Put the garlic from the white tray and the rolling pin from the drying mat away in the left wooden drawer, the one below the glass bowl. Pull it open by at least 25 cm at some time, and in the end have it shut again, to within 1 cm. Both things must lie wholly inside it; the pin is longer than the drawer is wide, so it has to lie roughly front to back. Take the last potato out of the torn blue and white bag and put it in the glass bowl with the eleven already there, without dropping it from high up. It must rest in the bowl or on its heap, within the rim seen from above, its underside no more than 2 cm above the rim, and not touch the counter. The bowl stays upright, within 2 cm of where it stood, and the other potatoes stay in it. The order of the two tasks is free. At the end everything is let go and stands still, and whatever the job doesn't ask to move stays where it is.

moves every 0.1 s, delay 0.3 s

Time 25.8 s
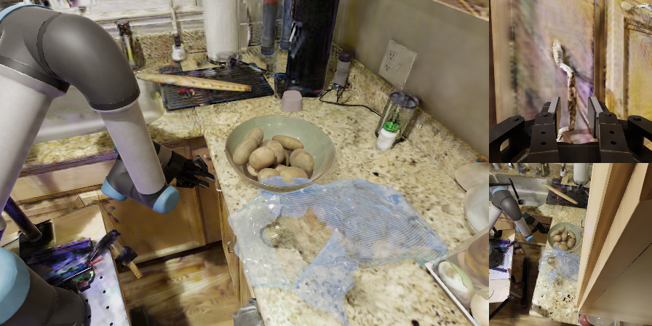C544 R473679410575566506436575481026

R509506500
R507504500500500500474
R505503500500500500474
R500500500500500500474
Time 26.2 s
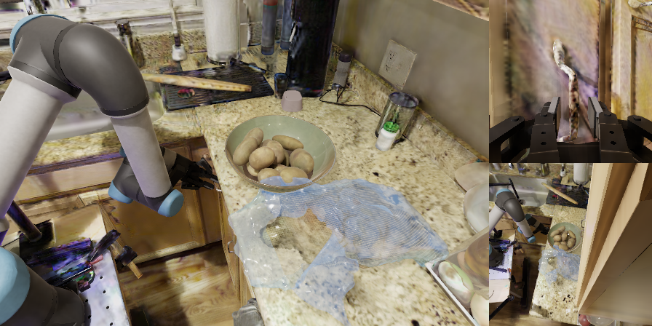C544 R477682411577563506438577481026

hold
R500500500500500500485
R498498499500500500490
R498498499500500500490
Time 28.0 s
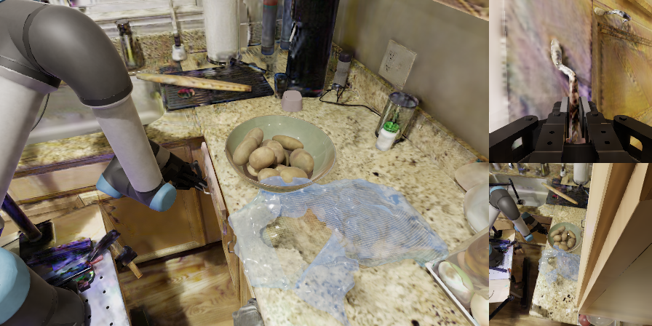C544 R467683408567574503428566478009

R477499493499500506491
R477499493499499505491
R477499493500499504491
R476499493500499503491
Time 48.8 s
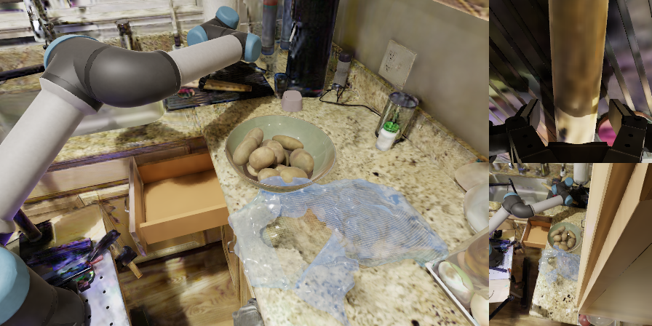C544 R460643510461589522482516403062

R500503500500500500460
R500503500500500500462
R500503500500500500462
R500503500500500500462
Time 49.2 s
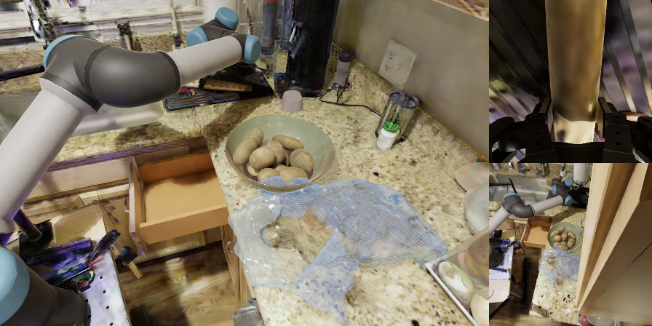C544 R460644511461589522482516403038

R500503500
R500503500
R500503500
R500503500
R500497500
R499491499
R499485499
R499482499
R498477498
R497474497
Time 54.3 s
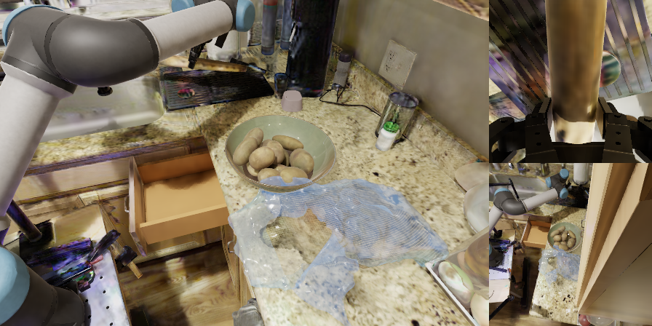C544 R455618502461590522480515403038

R539456417496527499490
R537457405495530500490
R533459394495532500490
R526463385495535500490
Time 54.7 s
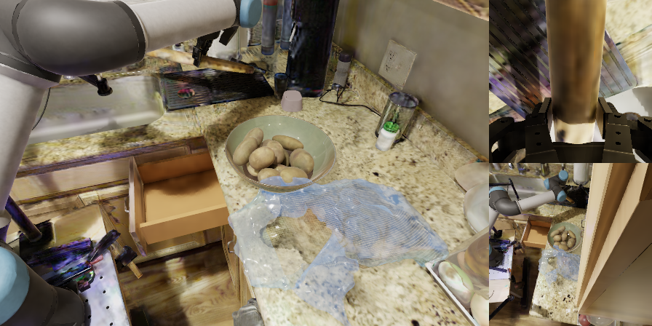C544 R464610489465590525464512408038

R519469378495536500490
R509476372496538501490
R504485401497529500490
R496492399497530501490
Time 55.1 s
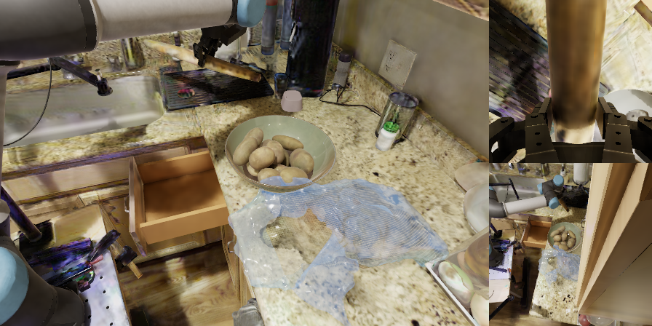C544 R472600465473592529441508420038

R489499397497531501490
R481507388497534501490
R473515382497537501490
R466525381497539501490
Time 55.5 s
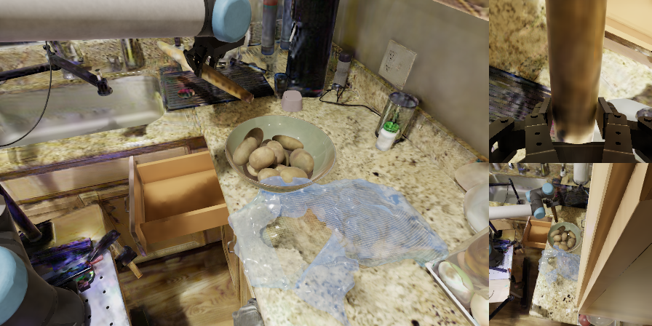C544 R474596441480592532423506436038

R460534385498539501490
R455542392498538502490
R453548401498537502490
R452553411499535502490
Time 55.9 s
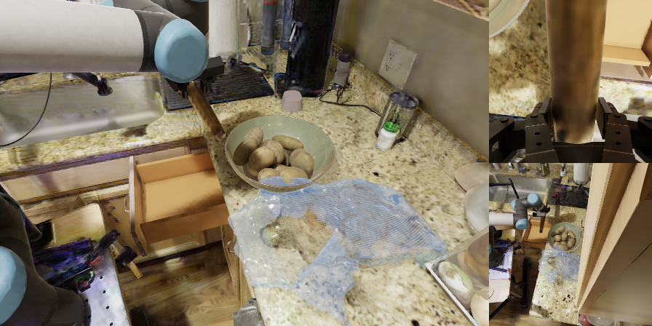C544 R469598410490593534407503464038

R453556421499532501490
R456557431499530501490
R459556441500527501490
R464552451500524501490
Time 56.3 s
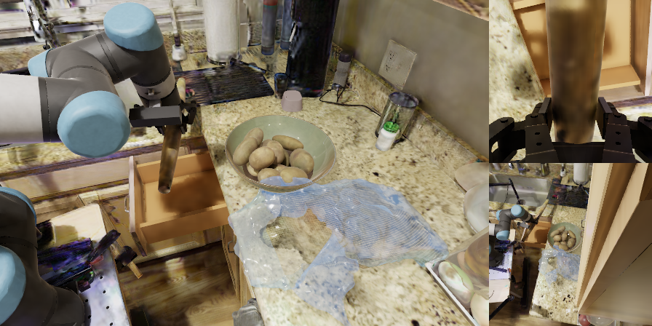C544 R459607388498594535400501490038

R470546461500520501490
R476537470500516501490
R483527479500512500490
R490517487500507500490
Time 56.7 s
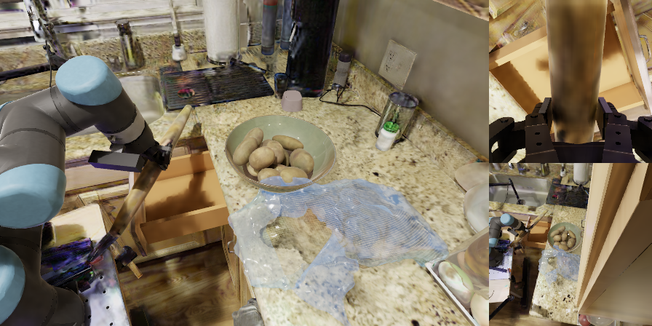C544 R448622370506594534401500517038

R495510493500504500490
R498505496
R500502498
hold
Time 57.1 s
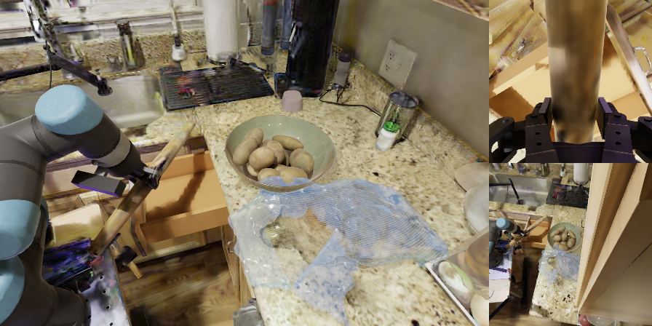C544 R443629365509594533404500527038

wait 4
R499506501496501501490
R498512501491501503490
R497518502487501504490
R497518503487501504490
R498519504487501504490
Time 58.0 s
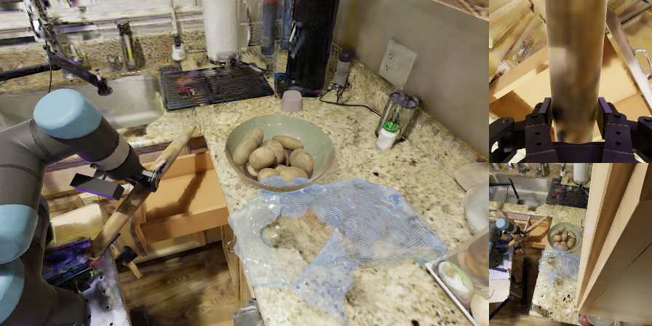C544 R443631364509594532404500529038

R500520505488502504490
R501521506488502504490
R501522506489503504490
R501522507489503503490
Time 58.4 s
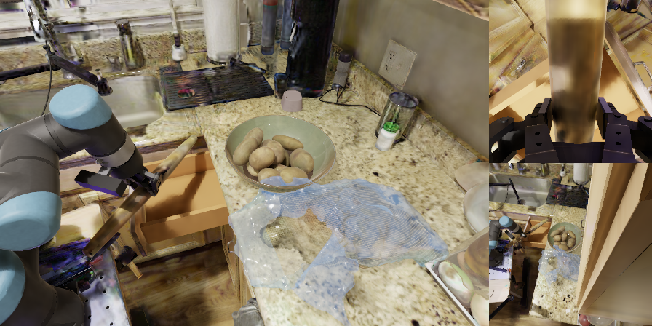C544 R442635364507597523405500530038

R504521508491504502490
R506521510494505502490
R508520511496505501490
R509520512498506500490
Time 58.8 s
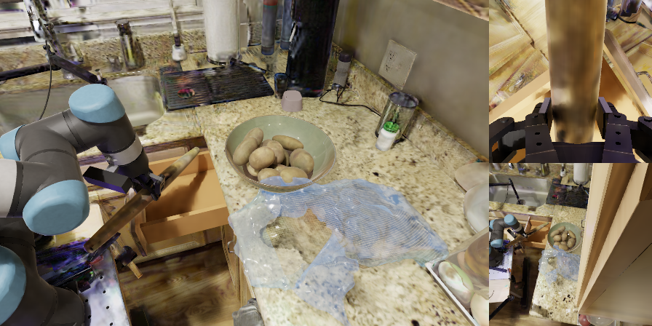C544 R442641365504599512405499532038

R510519513499506500490
R510519513500506500490
R510519513500506500490
R510517512500505500490
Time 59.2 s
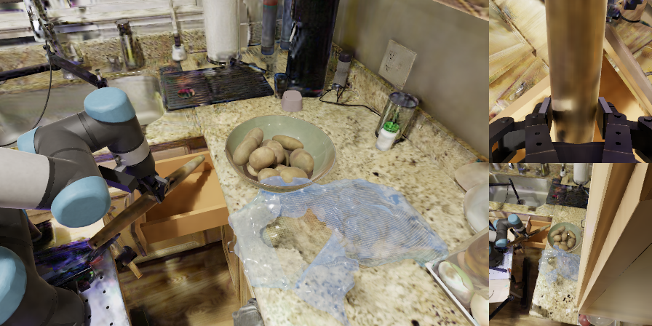C544 R443646367503600508407500537038

R510517513500505500490
R511516514500505500490
R512516515501505499490
R512516515501506499490
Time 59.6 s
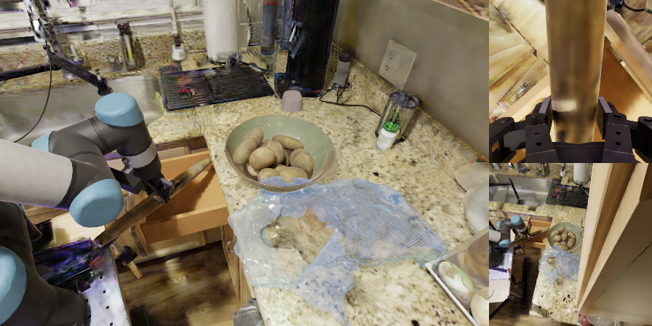C544 R446650370503600507409500541038

R512516516501506499490
R512516516501506499490
R513516516501506499490
R512515514501505499490
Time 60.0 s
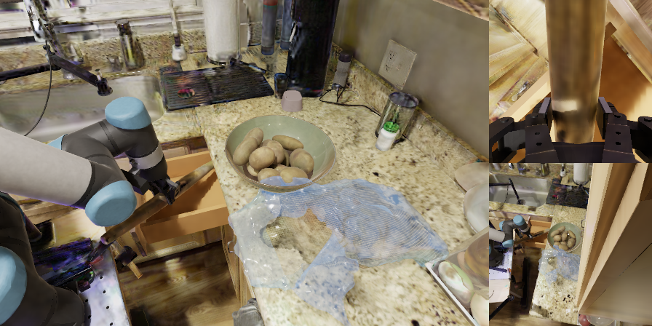C544 R448654373504600508411500545038

R512515515501505499490
R512514516501505499490
R512514517501506499490
R513514517502506499490
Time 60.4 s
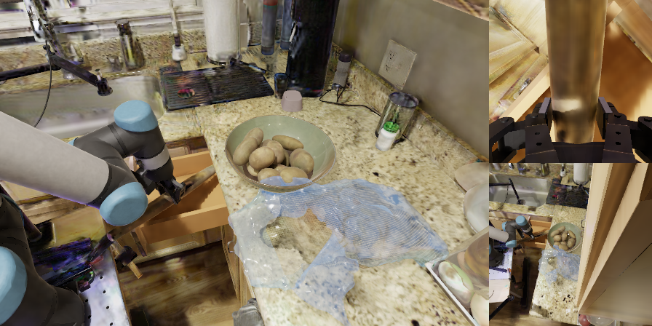C544 R451658376505600508413500550038

R513514518502507499490
R513514518502507499490
R513514518502507499490
R512513517502506499490
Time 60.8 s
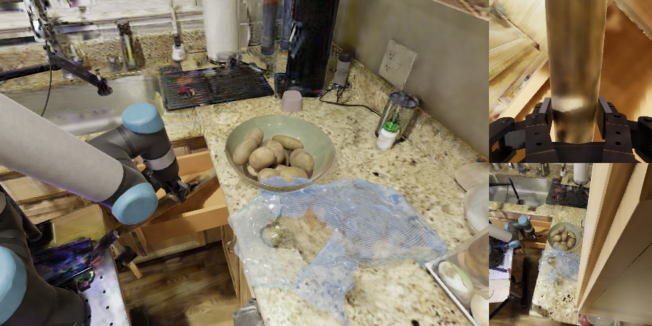C544 R453661379506599509416500554038

R512511517502506498490
R513510518502506498490
R513509519502506498490
R514509520502507497490
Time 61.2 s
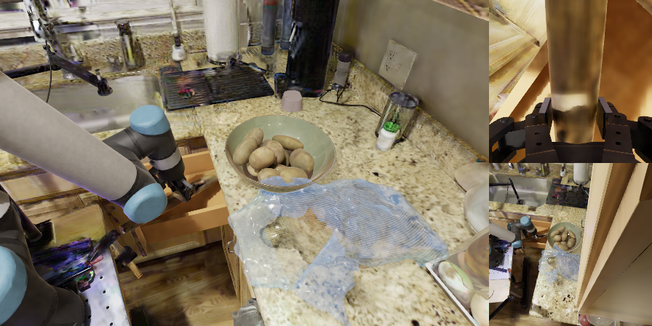C544 R456664383507599510419500559038

R514509520502507497490
R514509521503507497490
R514509521503507497490
R513508519503507498490
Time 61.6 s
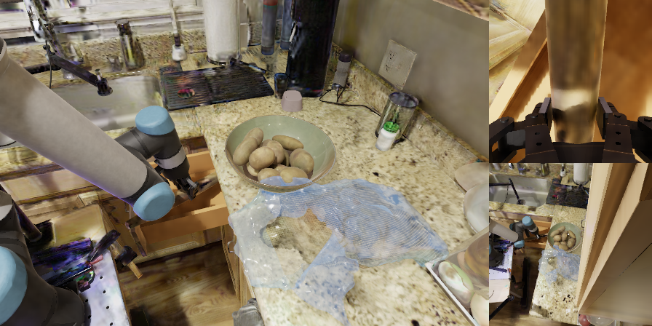C544 R460667388510599511423500563038

R513509519502507498490
R513509519502507498490
R513509520502507497490
R513509520503507497490
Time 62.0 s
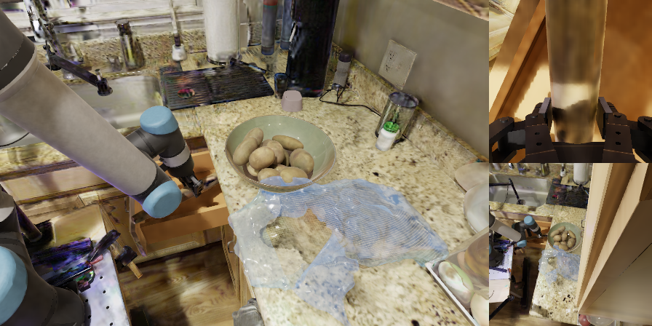C544 R463669392513598513427500568038

R513509521503507497490
R513509521503507497490
R514510521503507497490
R512509518503506498490
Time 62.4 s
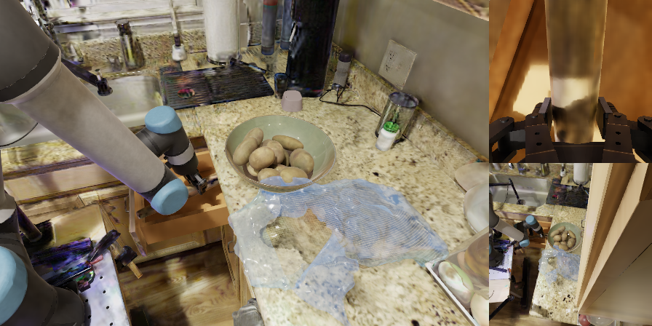C544 R466670396515598514431501572038

R510512514503504497490
R507516510504503495490
R506520507505502494490
R504519505505501494490
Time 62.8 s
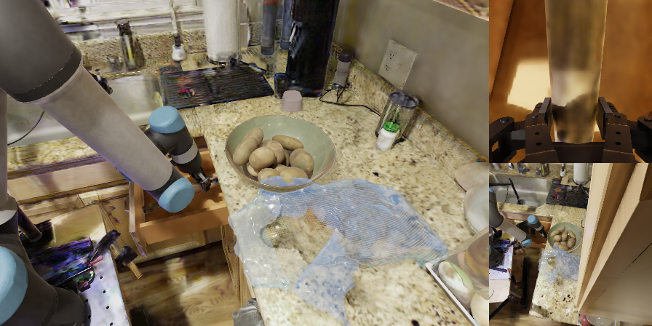C544 R469673401518597515435500576038

R503520503505501494490
R502522502505500494490
R501523501505500493490
R500519500504500495490
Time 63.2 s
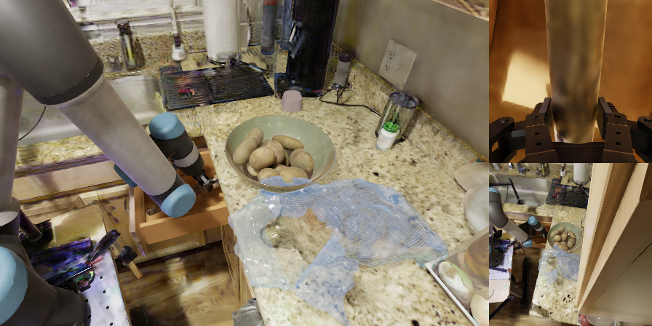C544 R471676403523596519437500578038

R500520500504500494490
R500521500504500494490
R500523500505500494490
R500519500504499495490
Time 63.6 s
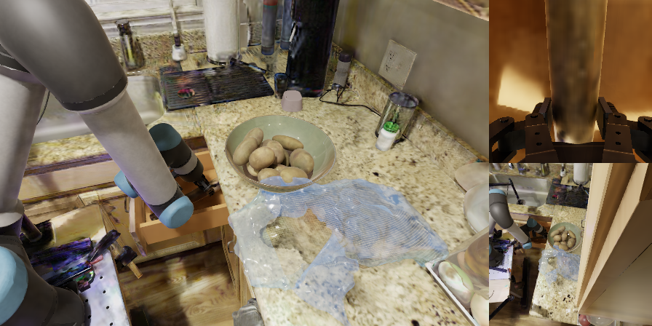C544 R472681403527594522437500578038

R499514500503499496524
R499509500502499498524
R499505500501500499524
R499504500500500500524
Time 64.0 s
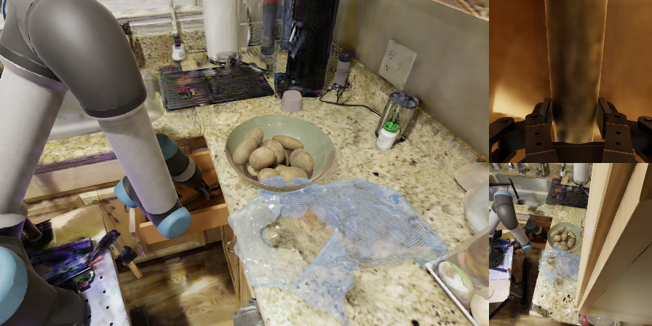C544 R472686403532591526437500578038

R499503500500500500523
R499502500500500500507
hold
hold
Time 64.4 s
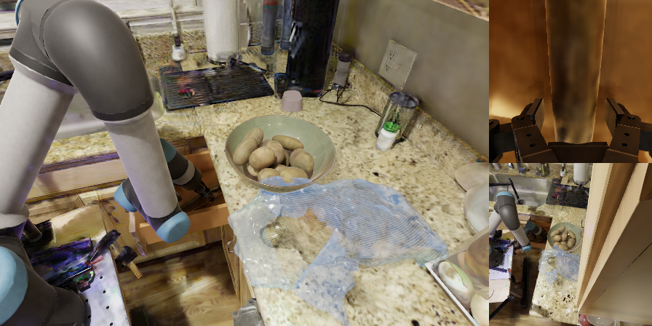C544 R472687404534590527437500578058

hold
hold
hold
hold
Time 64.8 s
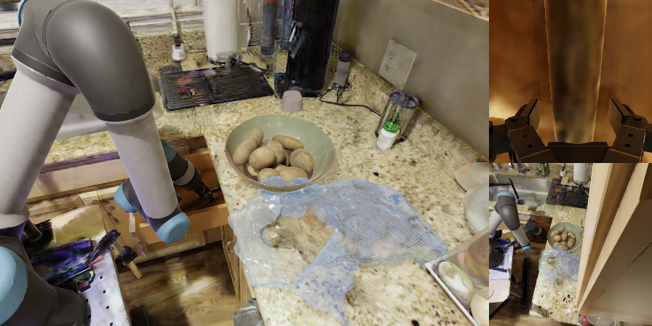C544 R472688403534590527437500578062

hold
R498495498
R496489496
R493484495499499501500
R492480494
R491478494
R491477494
R492480495
R491480494499499501500
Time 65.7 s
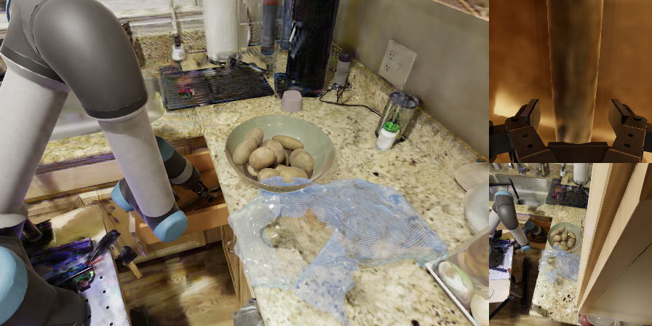C544 R471685403533590527437500578062

R489481494498498502500
R488480493497497503500
R487480493496496504500
R486479492496496505500
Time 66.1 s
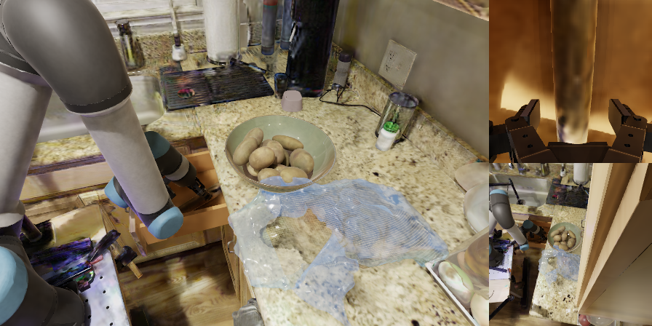C544 R469680401532591526437500577062

R485479492496496505500
R488483493497497504500
R491487495498498503500
R495492497
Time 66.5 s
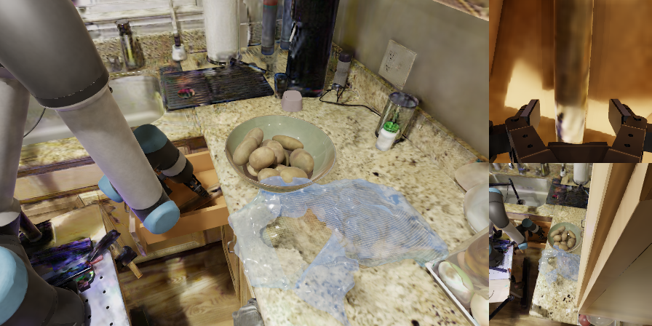C544 R466676399529593524435500576062

R497495499
R498497499
R499498500
hold
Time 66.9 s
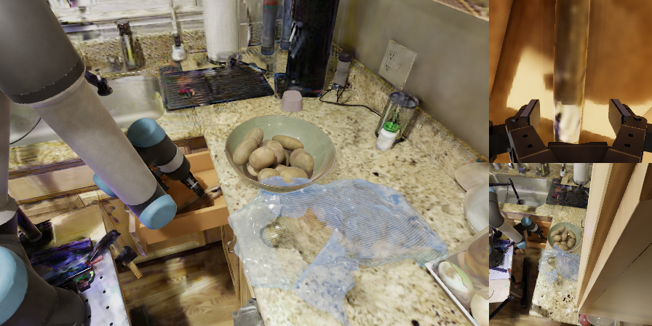C544 R463673398526594523433500574062

hold
hold
hold
hold
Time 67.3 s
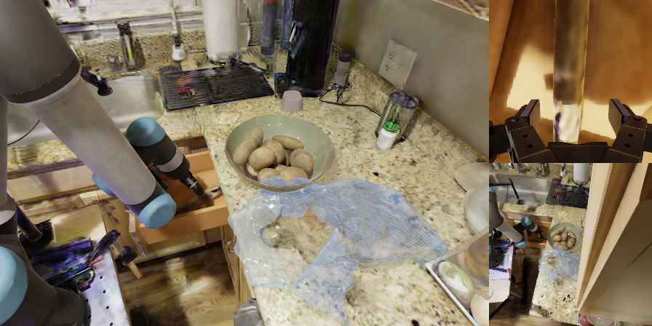C544 R463672398525594523433500574062

R501499500
R502496500499498500500
R503490499498497501500
R505483499496495501500
R506475498495493502500
R507466496493491503500
R506458494492489503500
R505451491491488504500
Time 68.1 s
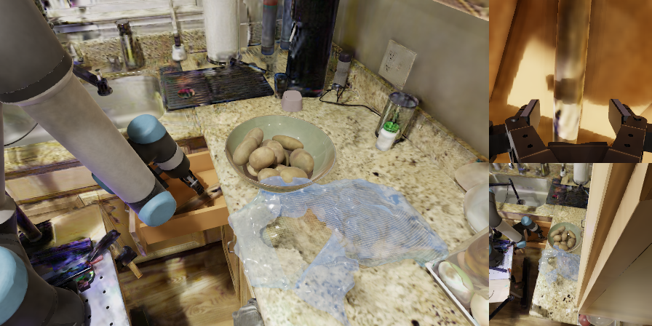C544 R463670398524595522431501573062

R502444487490487505500
R498438483490486505500
R494433479490485506500
R489429474490484506500
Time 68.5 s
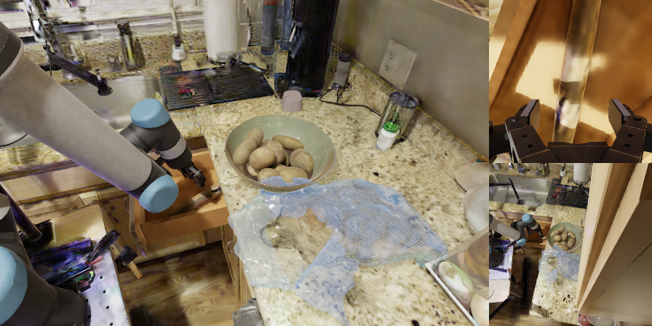C544 R464661396520596517425503566062

R484427470491484507500
R479427467491484507500
R475428465492485507500
R472432464492486507500
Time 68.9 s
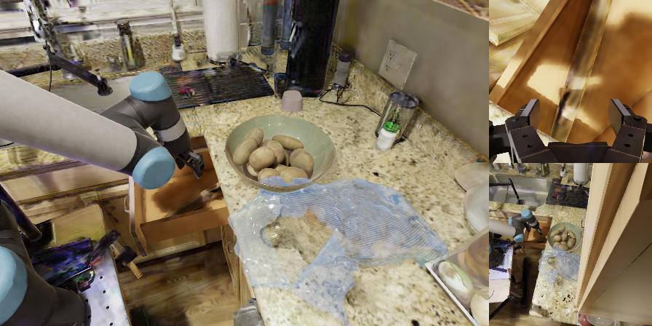C544 R463646392513598511417505556062

R470437464493487507500
R470444466494488506500
R472452469495490506500
R476461474496492505500
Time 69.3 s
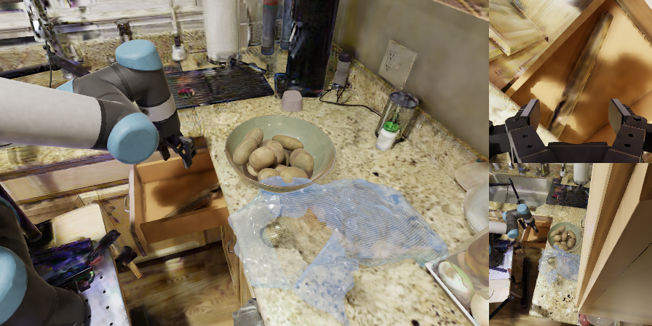C544 R458629383507600505410504544062

R482471481498494503500
R489481488499496502500
R494489493
R498494497
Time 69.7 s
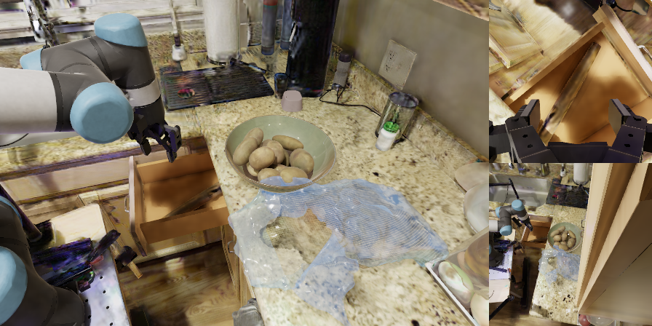C544 R451617376501600501407501536062

R500496499
R501498500
R501498500
hold
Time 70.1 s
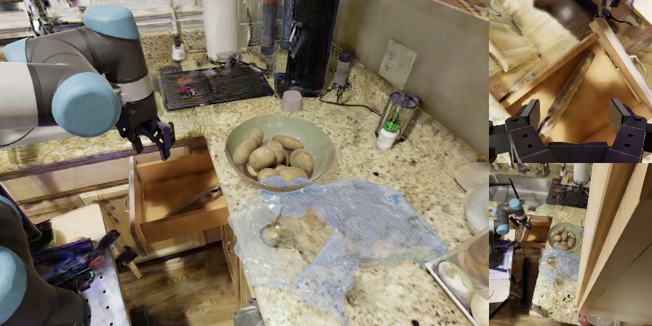C544 R448614373500600500406500533062

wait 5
R504500500
R515498501498498498500
R534494503497495496500
R556491504495491494500
R581488504493487492500
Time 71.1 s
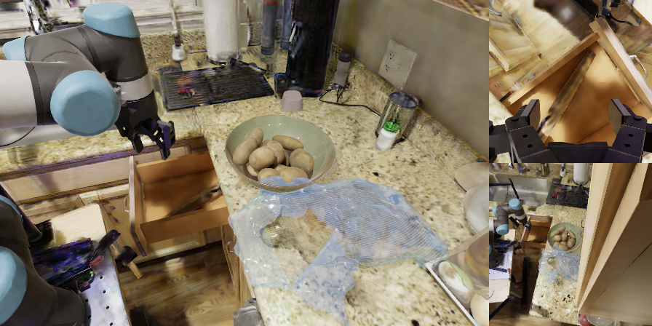C544 R449613373500600500406500533062

R605486503490484490500
R627486499487481489500
R604490498489485491500
R617492493487483491500
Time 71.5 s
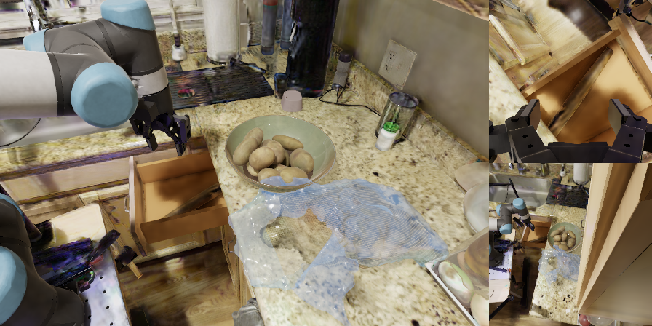C544 R461611374505600497404505527062

R630495487484481491500
R606497488487485493500
R623499480483483493500
R636503471480482493500
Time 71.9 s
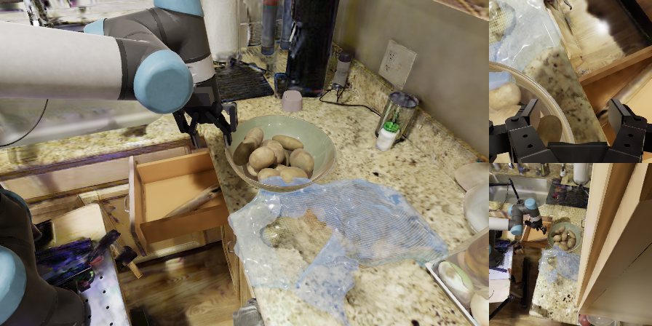C544 R488608374514598489402515512062

R611504474483485495500
R625509464480484496500
R633514454478483497500
R606513461482486498500
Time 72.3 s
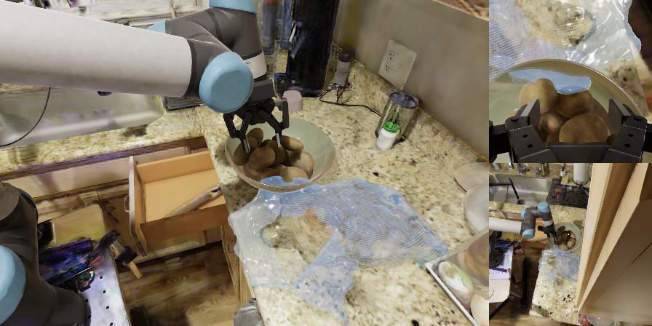C544 R513607371522596480402522498062

R615518451479486500500
R617522442477486501500
R592519452481489501500
R596524444479489503500
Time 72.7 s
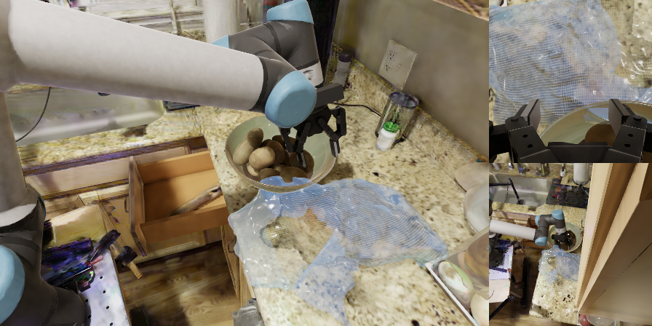C544 R547609362530590467405524479062

R593527438478489504500
R593531432477490505500
R588533430477490506500
R576532434479492507500
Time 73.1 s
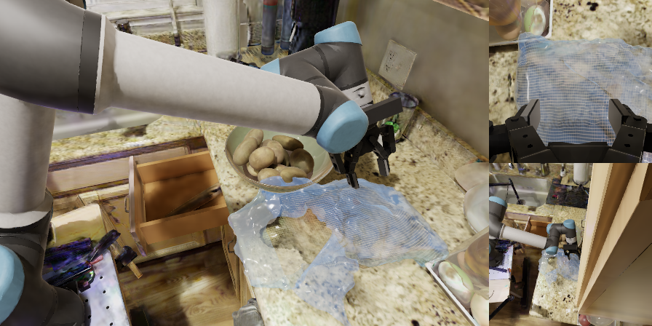C544 R572613350533583455408518466062

R560528443483494506500
R543522457487496505500
R527516472492497503500
R515511484495498502500
